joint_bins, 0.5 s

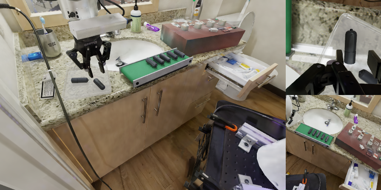R joints -12 27 15 -104 -6 126 25, -23 626 69, -3 -8 -100, -93 37 0, 39. Camera -309 314 354, 65 30 -70, 45 -89 4

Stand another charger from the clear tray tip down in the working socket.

129 134 126 125 127 136 128 99
